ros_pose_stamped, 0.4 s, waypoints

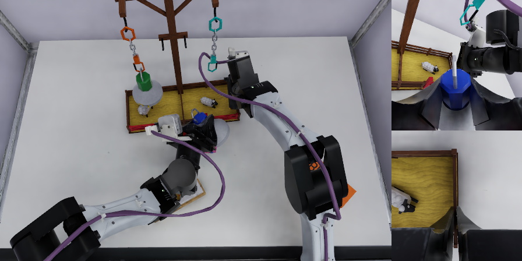R 510 -147 41, 56 6 -83, 12 -99 1, 4. L 382 -40 185, 99 -14 1, -12 -83 55, 36. Camera 68 -35 899, 37 2 -93, 0 -100 -2
right_pose: {position: {x: 0.5099, y: -0.1470, z: 0.0409}, orientation: {x: -0.954, y: -0.058, z: -0.294, w: 0.015}}
right_gripper: {position: 0.0041}
left_pose: {position: {x: 0.3824, y: -0.0395, z: 0.1854}, orientation: {x: 0.687, y: 0.154, z: 0.664, w: 0.251}}
left_gripper: {position: 0.0360}

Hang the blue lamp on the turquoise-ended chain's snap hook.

right_pose: {position: {x: 0.5143, y: -0.1446, z: 0.0442}, orientation: {x: -0.952, y: -0.066, z: -0.300, w: 0.016}}
right_gripper: {position: 0.0305}
left_pose: {position: {x: 0.3824, y: -0.0395, z: 0.1855}, orientation: {x: 0.687, y: 0.154, z: 0.664, w: 0.252}}
left_gripper: {position: 0.0000}
